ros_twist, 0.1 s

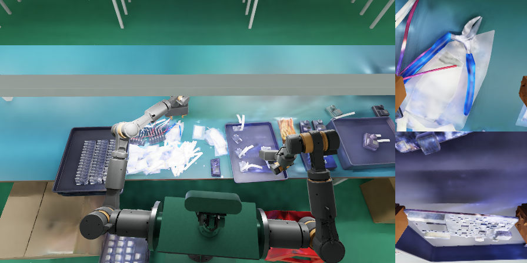R 466 -352 44, 54 5 -84, -6 100 2, 59. L 638 203 109, 14 3 -99, 21 -98 0, 59. Camera -92 40 1170, 51 2 -86, 6 -100 1

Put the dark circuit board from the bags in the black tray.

right_twist: {linear: {x: -0.003, y: -0.013, z: -0.079}, angular: {x: 0.01, y: 0.02, z: -0.02}}
right_gripper: {position: 0.046}
left_twist: {linear: {x: 0.000, y: 0.000, z: 0.000}, angular: {x: 0.00, y: 0.00, z: 0.00}}
left_gripper: {position: 0.058}
